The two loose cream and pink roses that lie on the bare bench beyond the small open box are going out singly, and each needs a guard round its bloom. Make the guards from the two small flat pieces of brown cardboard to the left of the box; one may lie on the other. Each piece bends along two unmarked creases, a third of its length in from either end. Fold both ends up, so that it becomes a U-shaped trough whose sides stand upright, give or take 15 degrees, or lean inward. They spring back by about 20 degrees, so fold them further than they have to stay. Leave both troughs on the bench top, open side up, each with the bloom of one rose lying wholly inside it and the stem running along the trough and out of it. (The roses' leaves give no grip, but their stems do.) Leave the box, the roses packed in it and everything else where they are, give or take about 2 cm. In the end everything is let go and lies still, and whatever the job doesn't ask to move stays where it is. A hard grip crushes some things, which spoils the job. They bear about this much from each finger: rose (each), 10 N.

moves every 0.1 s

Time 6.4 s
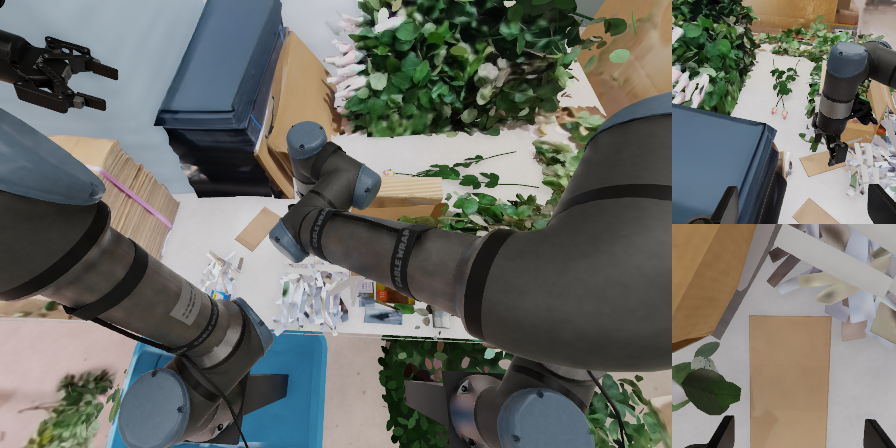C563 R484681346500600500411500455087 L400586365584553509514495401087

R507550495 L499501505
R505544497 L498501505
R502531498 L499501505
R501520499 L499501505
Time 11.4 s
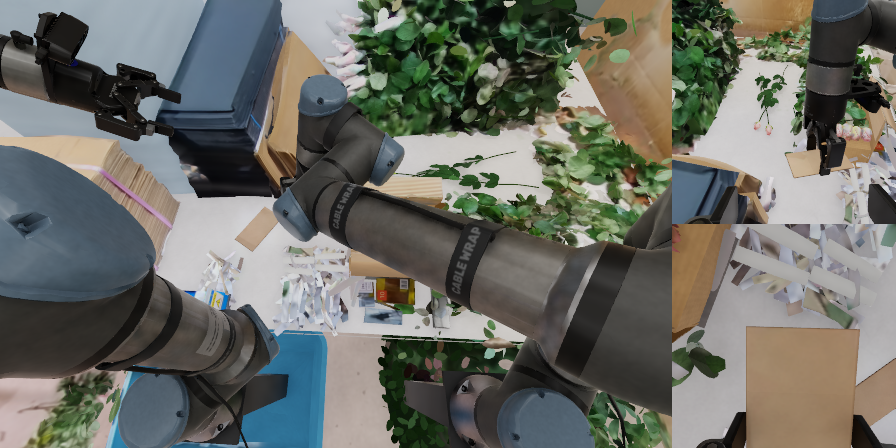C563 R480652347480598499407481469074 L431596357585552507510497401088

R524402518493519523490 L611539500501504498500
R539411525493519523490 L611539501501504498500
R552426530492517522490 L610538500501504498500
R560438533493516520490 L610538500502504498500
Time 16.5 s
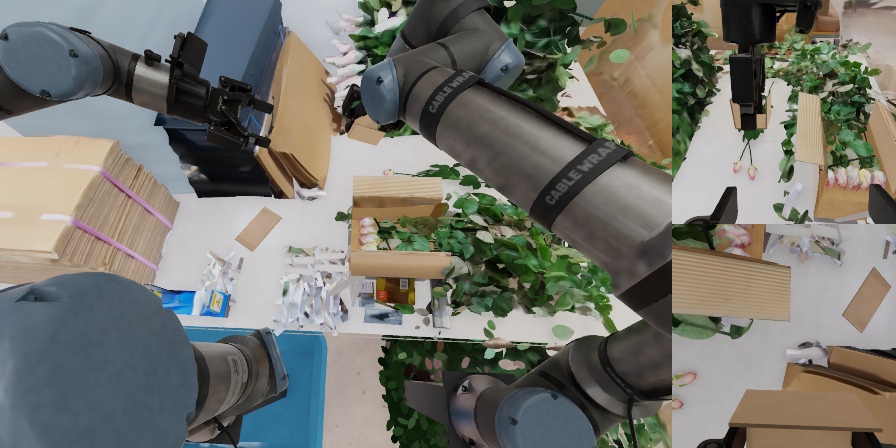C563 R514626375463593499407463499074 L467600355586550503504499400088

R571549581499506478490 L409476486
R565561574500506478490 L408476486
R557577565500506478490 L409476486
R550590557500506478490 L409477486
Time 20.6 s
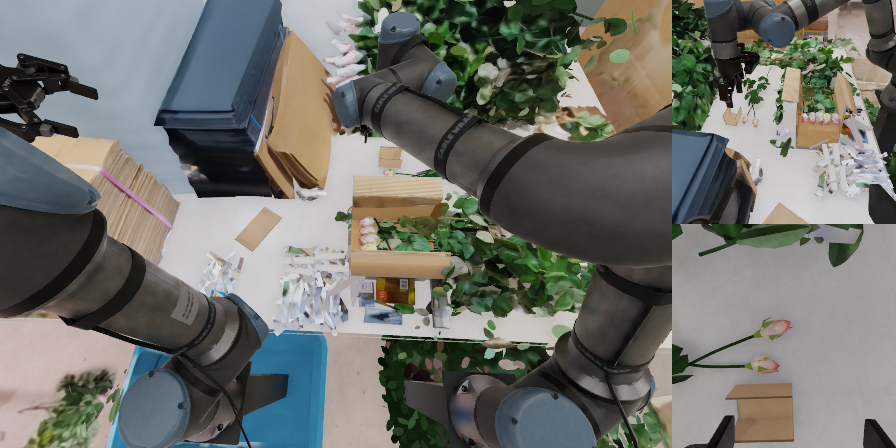C563 R527658395501600500402501518087 L399583346587550503504499400088

R424432435501514500500
R418448431500514500500
R414461428500514500500
R410474425500514500500
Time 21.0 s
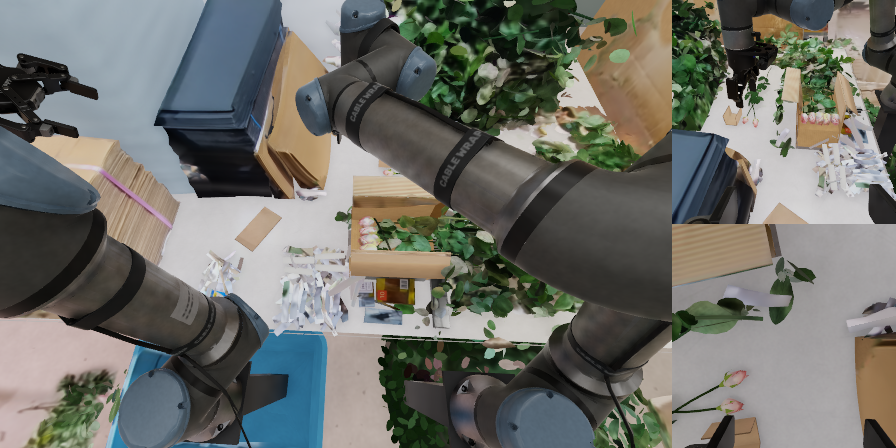C563 R508645379501600500404501529087 L399583346587550503504499400088

R406484423500515500500
R404494426500515500500
R403502429500515501500
R402515439500514501500
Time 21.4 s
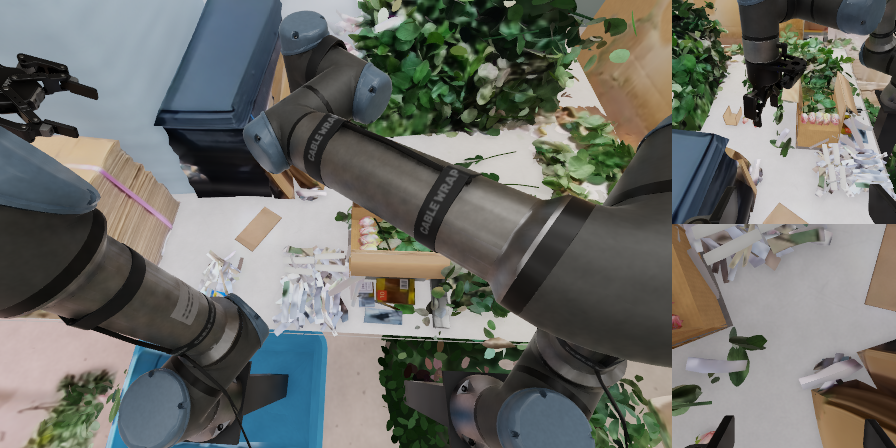C563 R484643362501600500409501541087 L399583346587550503504499400088

R401526448500514501500
R401543459500514500500
R402554469500513500500
R410561476500512500500
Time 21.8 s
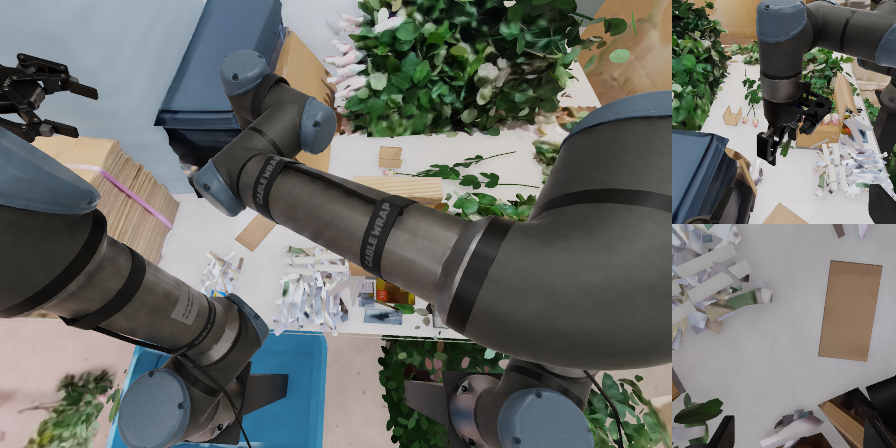C563 R461652352501600500414501551087 L399583346587550503504499400088

R419565481500510500500
R435566486500507500500
R447565489500504500500
R463554492
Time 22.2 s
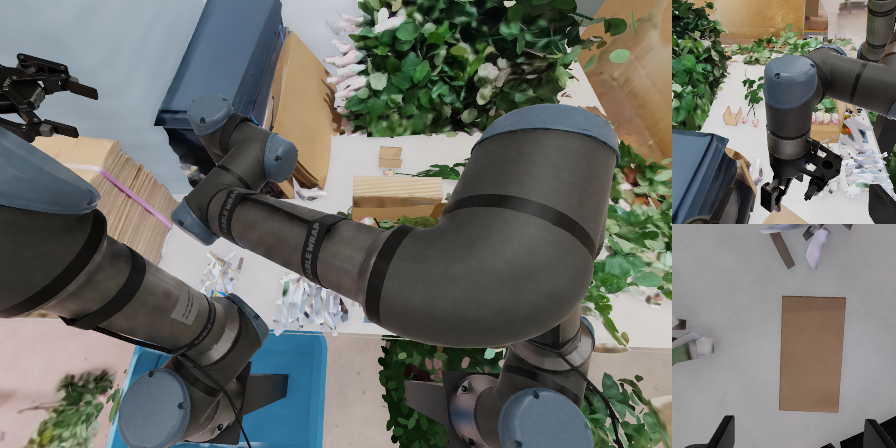C563 R444668348501600499418501557087 L399583346587550503504499400088

R474543495
R485526497
R493513499
R497505500
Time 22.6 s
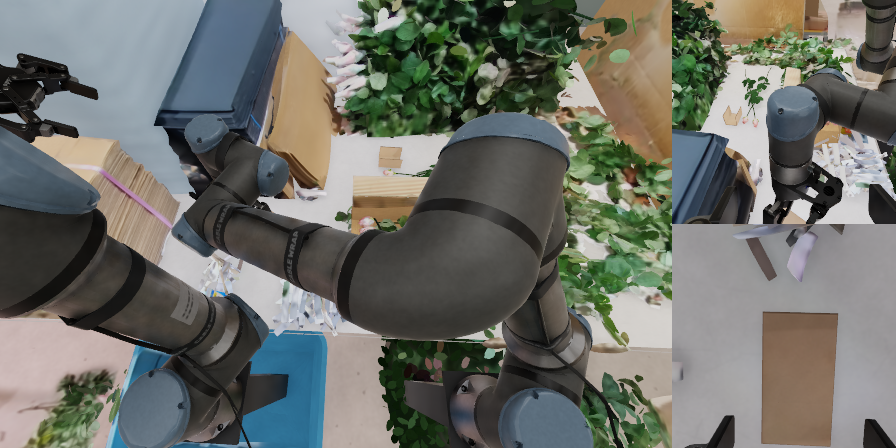C563 R440676347501600499418501557087 L399583346587550503504499400088

hold
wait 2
R499506500
R498514499
R497524498
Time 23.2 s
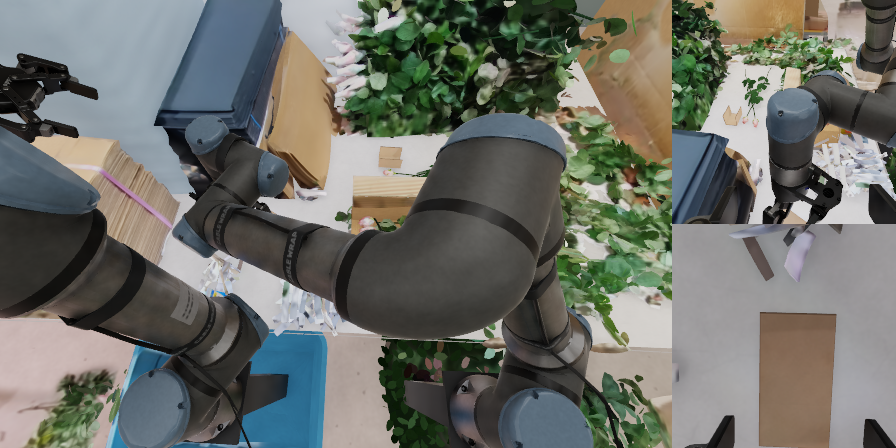C563 R439677347501600500418501557087 L399583346587550503504499400088

R497534496
R496539495
R497541495
R497538496
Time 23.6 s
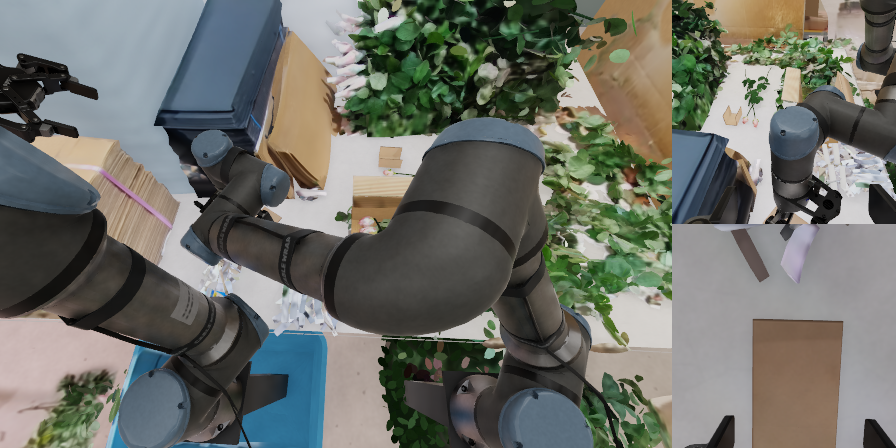C563 R438686347501600500418501557087 L399583346587550503504499400088

R498534496
R499525497
R499516498
R500509499
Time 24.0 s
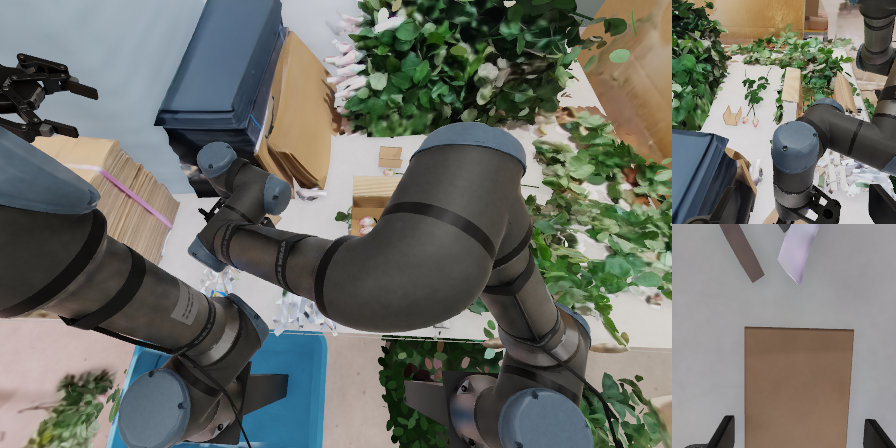C563 R438692346501600500418501557087 L399583346587550503504499400088

R500504499
hold
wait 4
R500499500
R500499500500499500490
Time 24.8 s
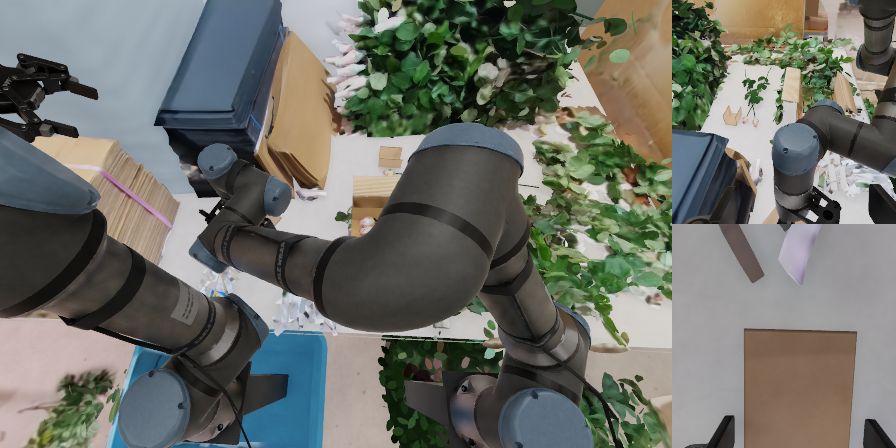C563 R438693346501600500418501557087 L399583346587550503504499400088

R500499500500499500490
R500499500500499500485
R500500500500500500485
R500500500500500500474
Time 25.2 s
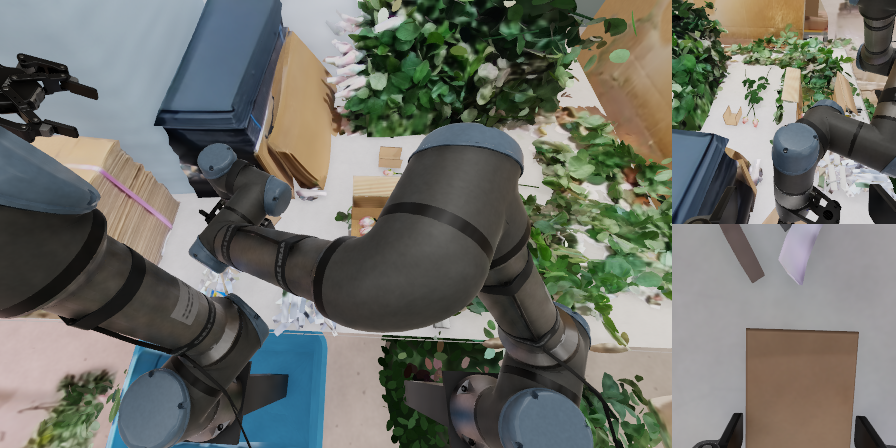C563 R438693346501600500418501557078 L399583346587550503504499400088

R501500500500500500475
R503488500500500500479
R504479500500500500479
R512455500500499500479
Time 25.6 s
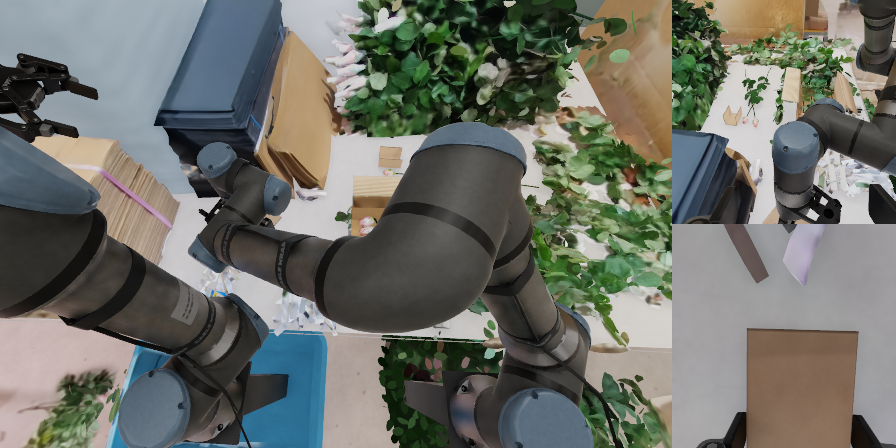C563 R438691346501600499417501556074 L399583346587550503504499400088

R519433502501498501490
R532416504501496501490
R543406506500494501490
R554400508500491500490
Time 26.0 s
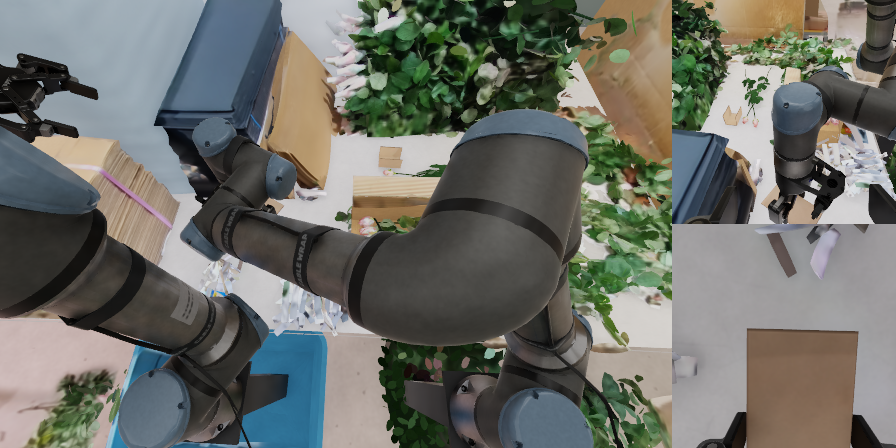C563 R443676346500600500416501554074 L399583346587550503504499400088

R563397510500490500490
R569401514500489500490
R573405518500488500490
R578419529500488500490
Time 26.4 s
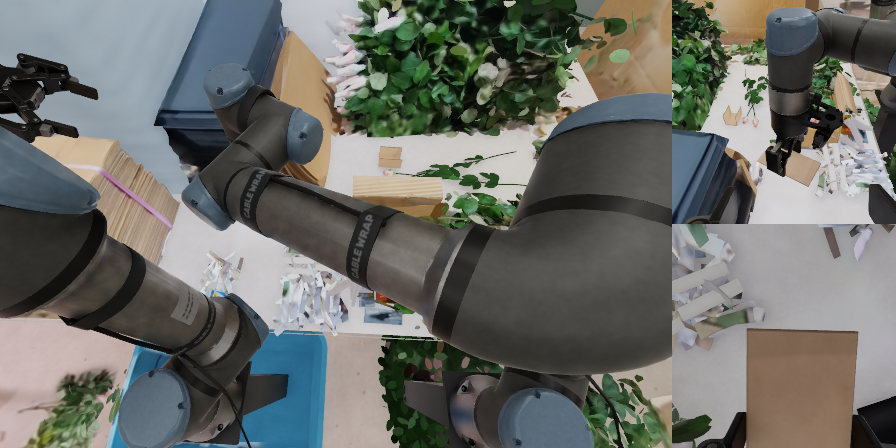C563 R460650349501600499411501546074 L399583346587550503504499400088

R582431538501488500490
R587449552501488501490
R592463563501489501490
R595475571501489501490
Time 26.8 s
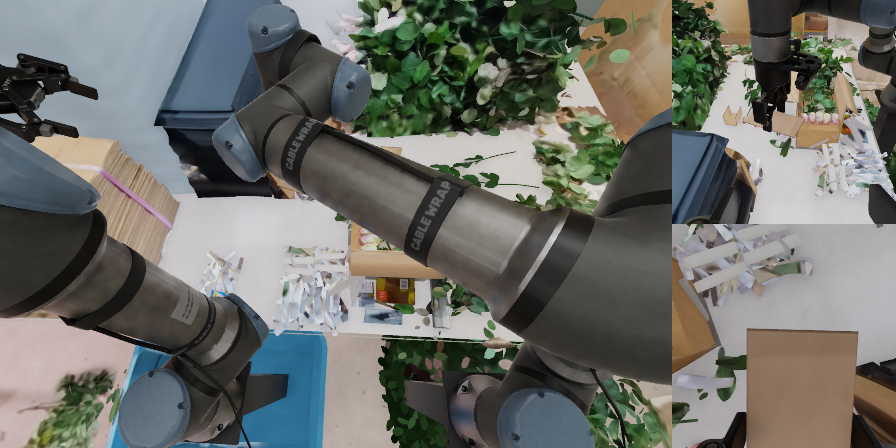C563 R481637360501600500407501536074 L399583346587550503504499400088

R598482575500489501490
R599491574500488500490
R601500571500488500490
R602513567500488500490
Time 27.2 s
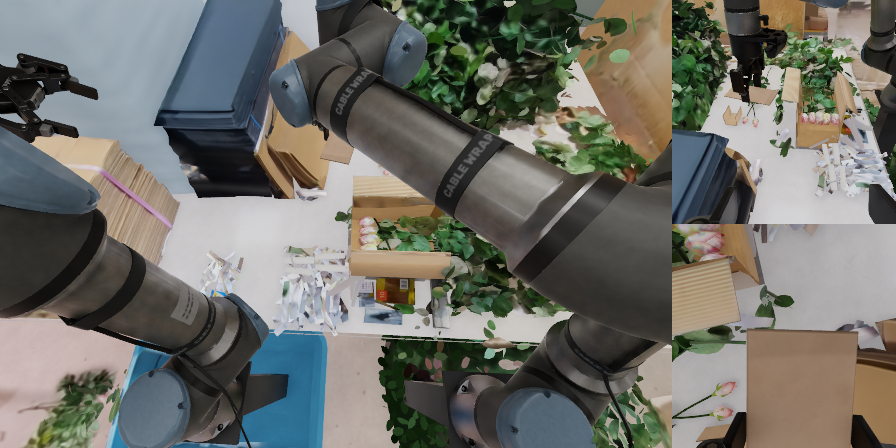C563 R504634377500600500404501527074 L399583346587550503504499400088

R603523563500488500490
R604531560501488500490
R604537558501489500490
R603541556501489500490
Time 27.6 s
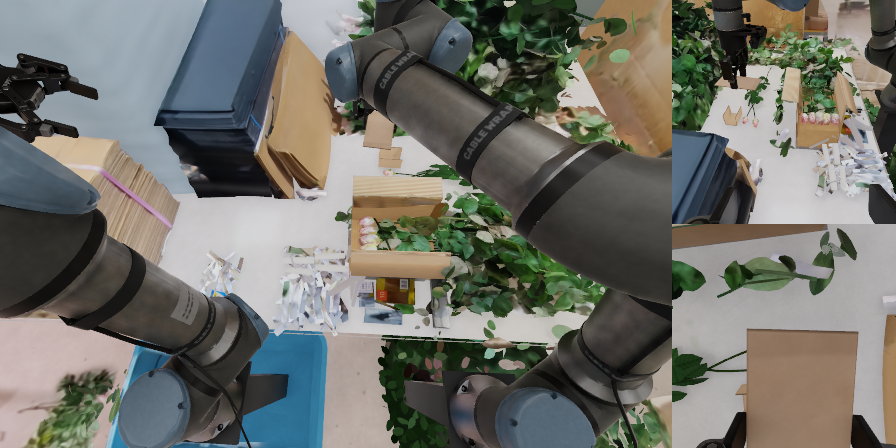C563 R529641391500600500401500517074 L399583346587550503504499400088

R601544554500490500490
R592548550500491500490
R584550548500493500490
R570552541500495500490
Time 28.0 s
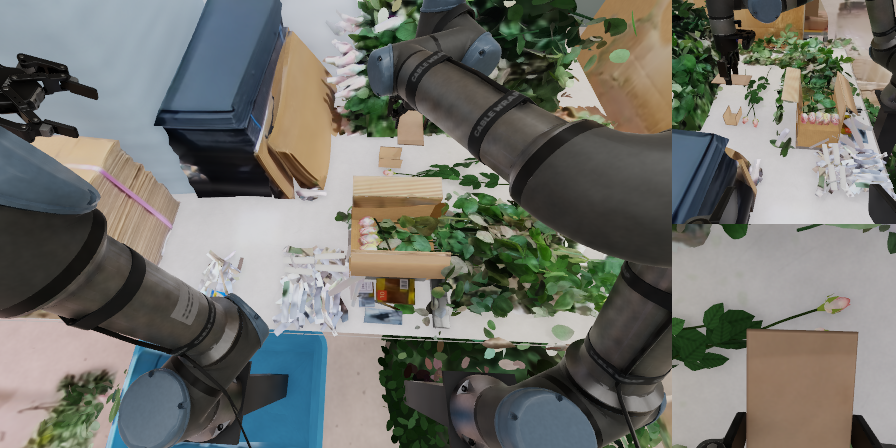C563 R551652403500600500400501509074 L399583346587550503504499400088

R558553536
R542544527
R529534520
R517521512
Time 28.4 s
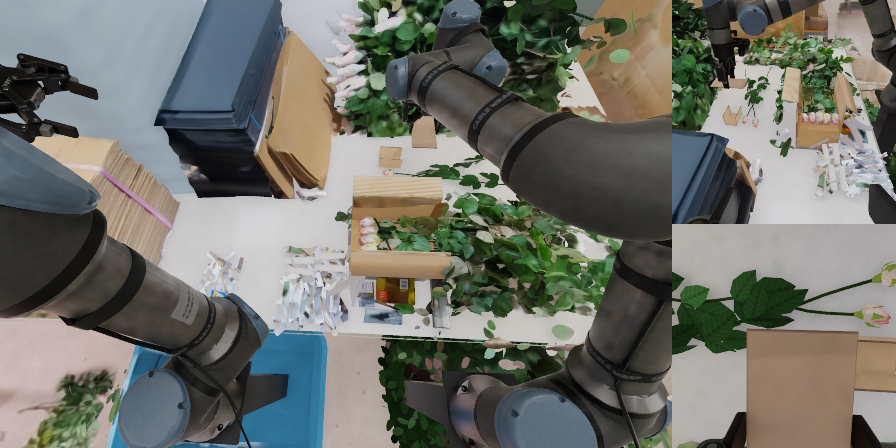C563 R562663410501600499400501507074 L399583346587550503504499400088

R508510506
R504504503
R501501502
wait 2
R501514501505500500490
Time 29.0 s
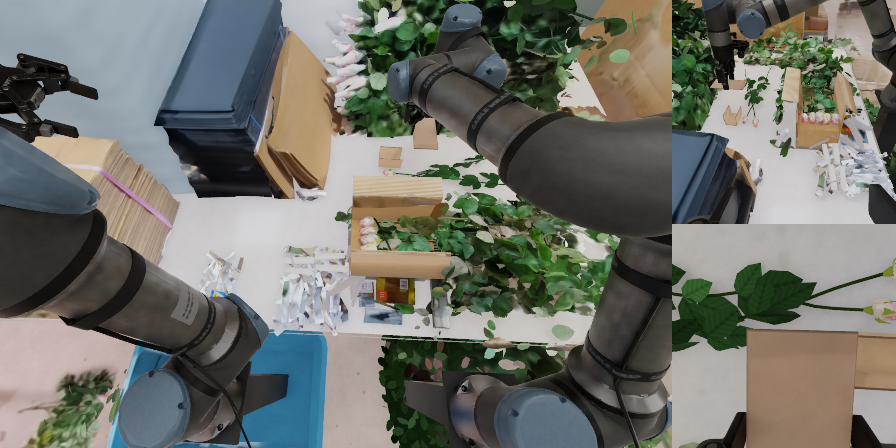C563 R563665411500600500400500507074 L399583346587550503504499400088

R502529502509500501490
R502550501514499501490
R502565501518499501490
R502566500517499501490
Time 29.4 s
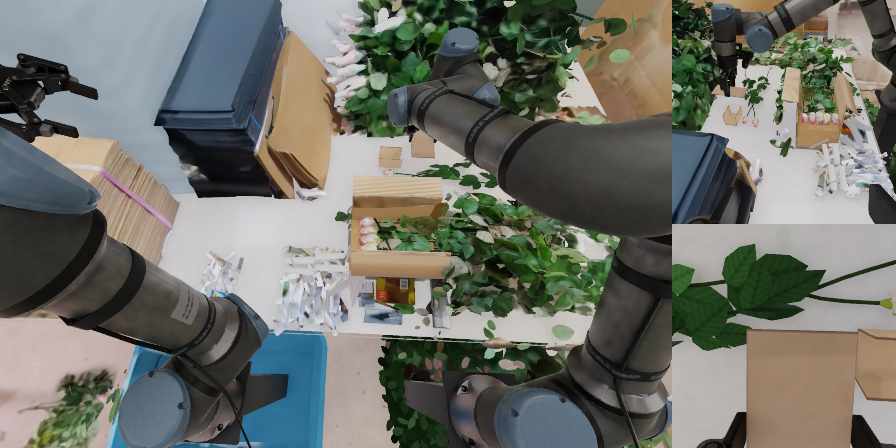C563 R564675411500600509400499507074 L399583346587550503504499400088

R502564499515499500490
R501552493509499500490
R501538488505499500490
R500522479
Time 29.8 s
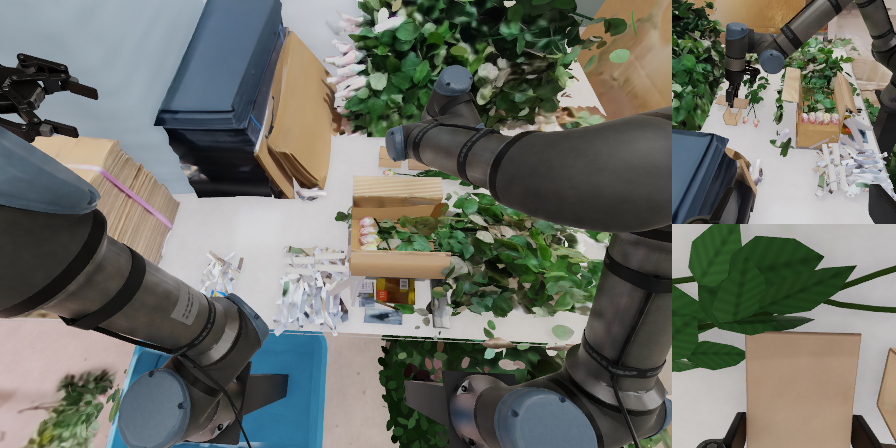C563 R564688410499598519400498506074 L399583346587550503504499400088

R499511471
R499504468499500500490
R498498468
R499495477494500503490
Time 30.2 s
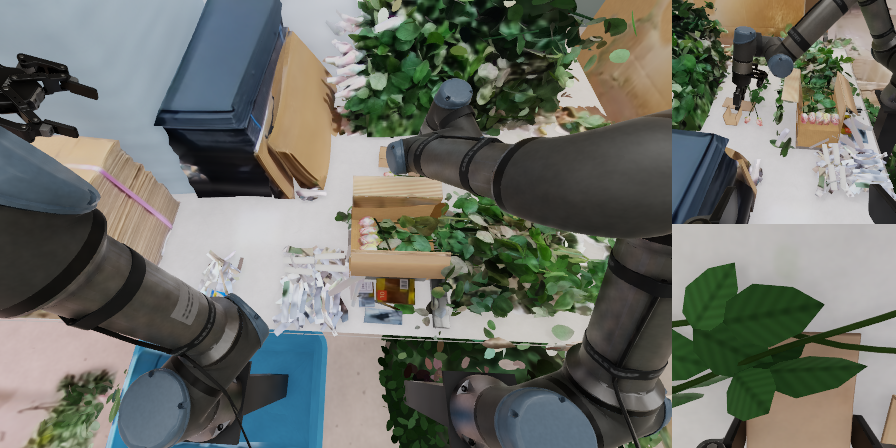C563 R564690403499598518400498505074 L399583346587550503504499400088

R499493486489500505490
R499488493486500507490
R500482498485500509490
R500476499485500511490
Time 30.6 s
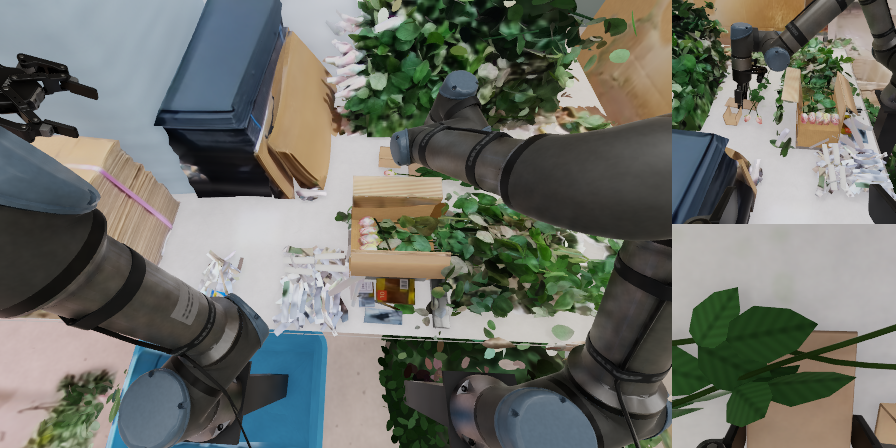C563 R563688400494600508400494505074 L399583346587550503504499400088

R500471499485500512490
R500471503487500512490
R501472506488500511490
R502481515492500508490
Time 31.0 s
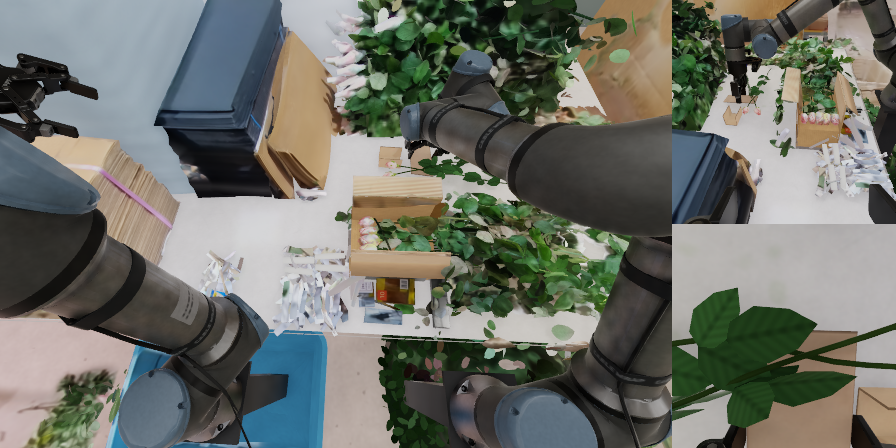C563 R563682401485599498401486506074 L399583346587550503504499400088

R504489523496500504490
R505494527
R506498530
R505499524
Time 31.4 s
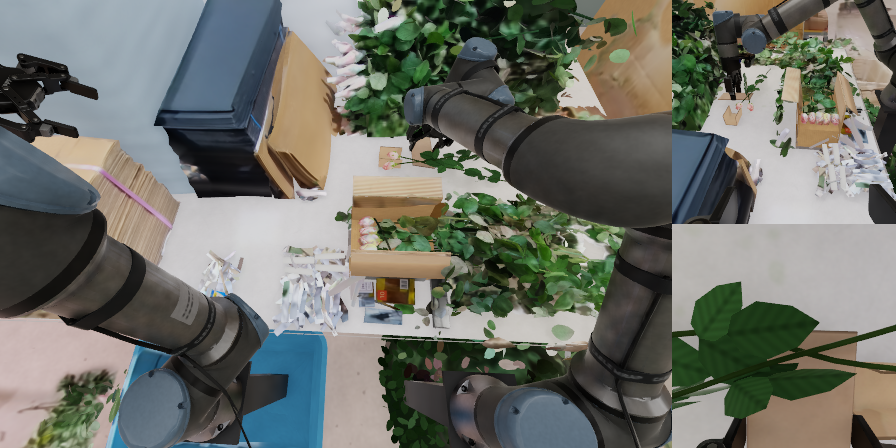C563 R564680407482598494402482507074 L399583346587550503504499400088

R504500519
R503500511
R502500506
R502500502
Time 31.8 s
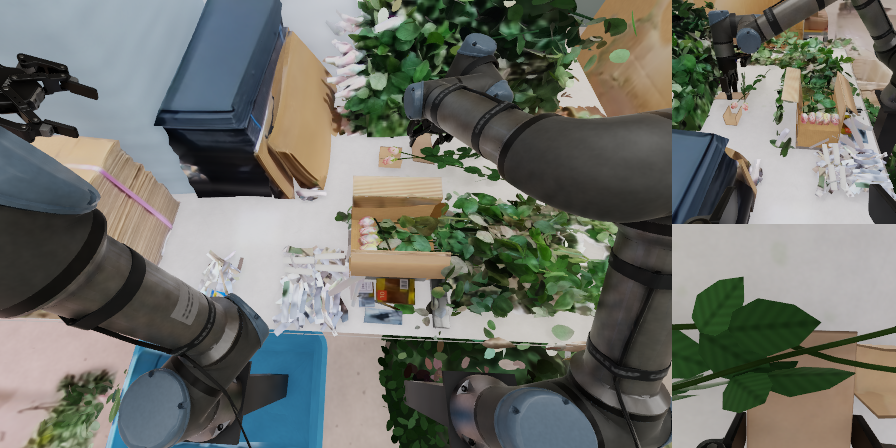C563 R565680410482598494402482507074 L399583346587550503504499400088

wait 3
R500501502
R498503503
R497506505500500498490
R496509506500500497490
R496516505501500494490
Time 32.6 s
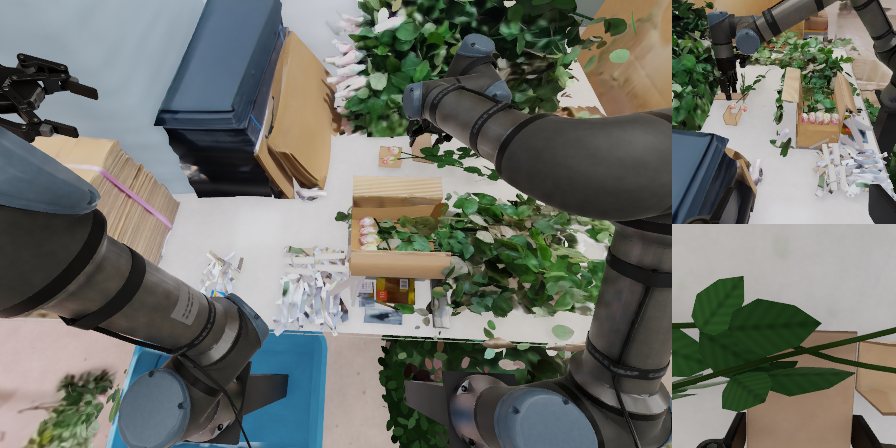C563 R565680411483598494402483507074 L399583346587550503504499400088

R497522504503500492490
R498525501504500491490
R499526498504500491490
R499522495503500492490
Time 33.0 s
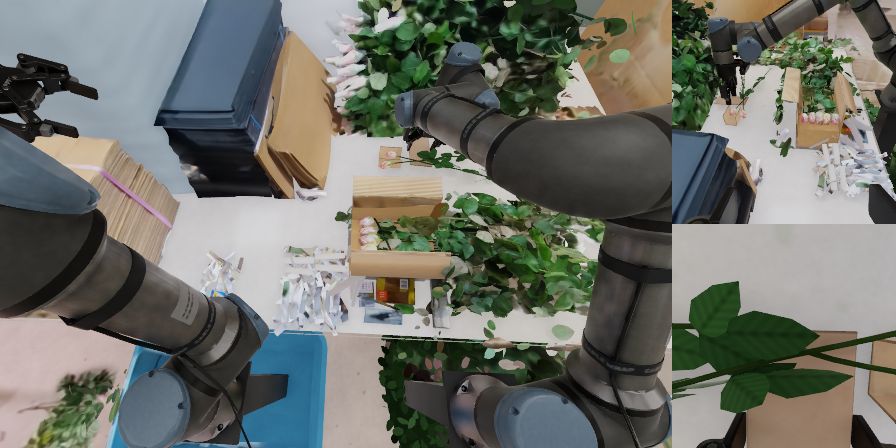C563 R564686412490599497401490507074 L399583346587550503504499400088

R499517493503499493490
R499511491503499495490
R498507490503500497490
R498502491505500498490
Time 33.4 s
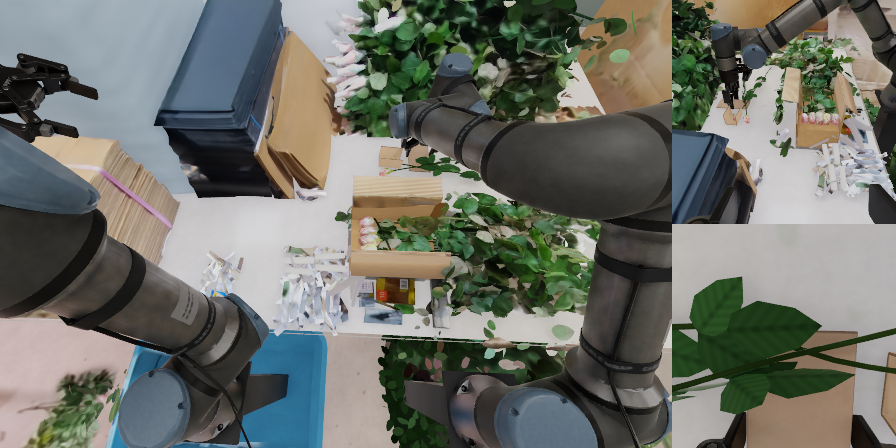C563 R564690410495600498400495506074 L399583346587550503504499400088

R498500492506500498490
R499499495511500497490
R499499498514500495490
R499497502517500495490
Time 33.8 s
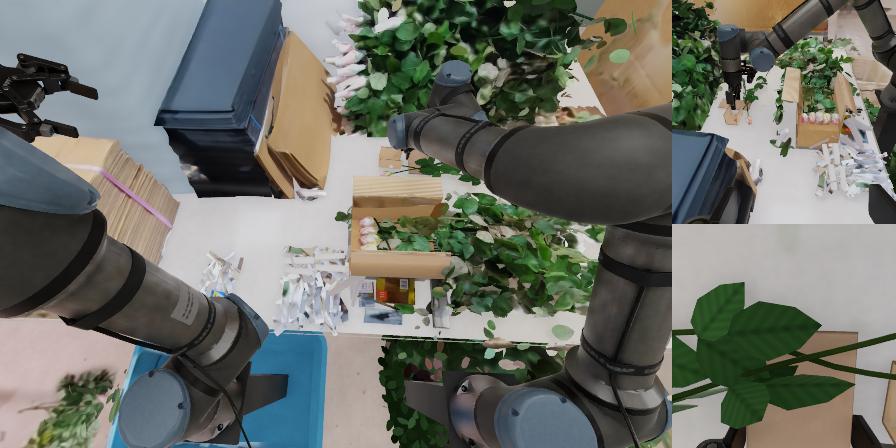C563 R564691408497600506400497506074 L399583346587550503504499400088

R499495505518500495490
R499491512518500496490
R500487518518499498490
R500486520517499498490
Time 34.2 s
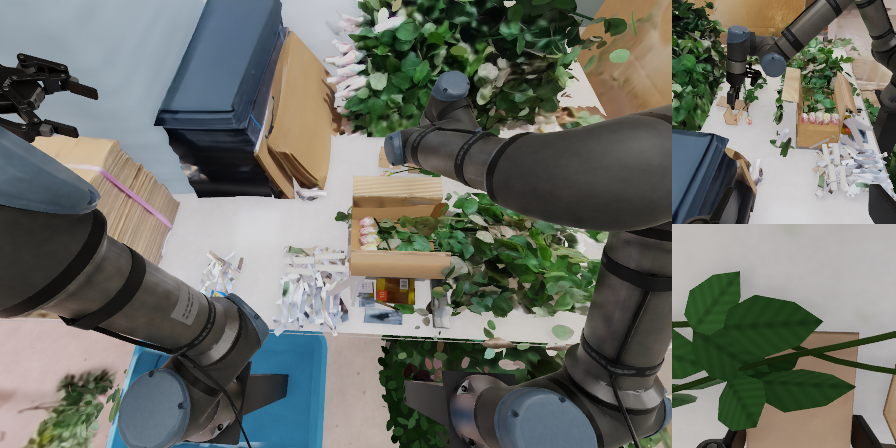C563 R565689411501598521400500505074 L399583346587550503504499400088

R500486520515499499490
R499490514511499499490
R499493508506499500490
R499495504503499500490
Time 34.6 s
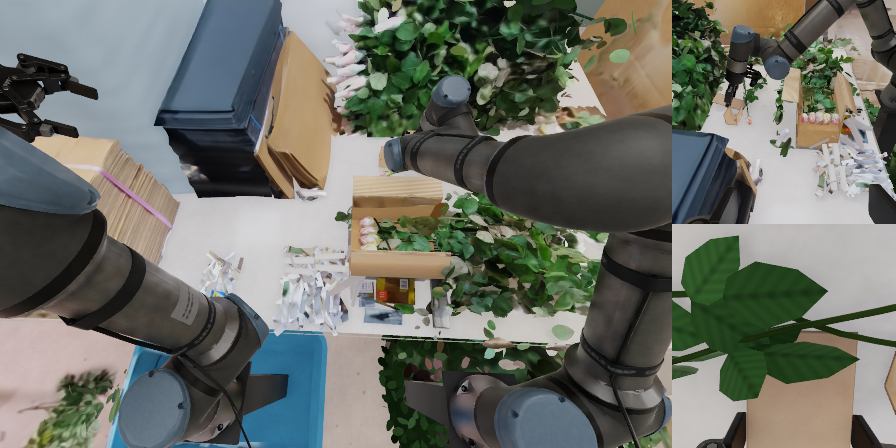C563 R565687414502595530400500505074 L399583346587550503504499400088

R499497502
R499497501
R499497500
R499497500
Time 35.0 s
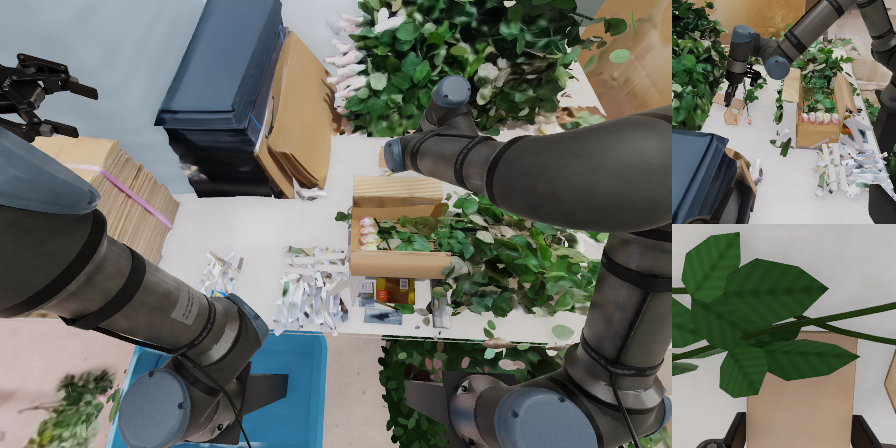C563 R565687415502595530400500504074 L399583346587550503504499400088

R499498500
hold
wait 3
R500503497497501500490
R501505493495501500490
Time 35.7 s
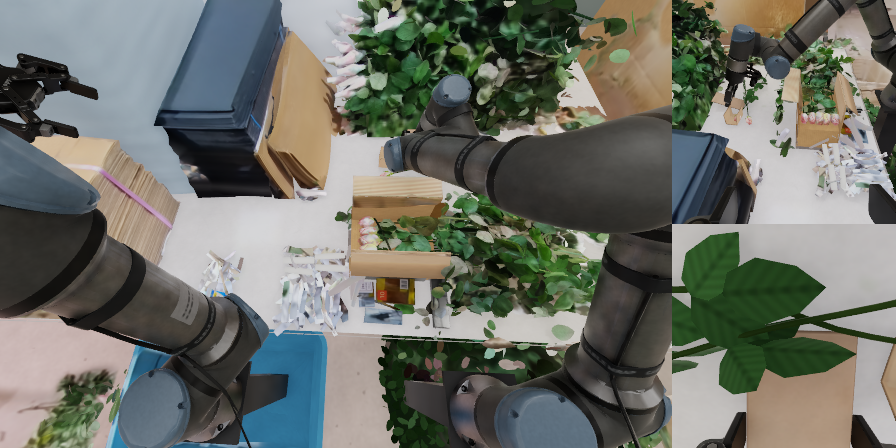C563 R564687414501595530400500504074 L399583346587550503504499400088

R503508488490501501490
R504510485487502501490
R504510485485502502490
R505511485483502503490
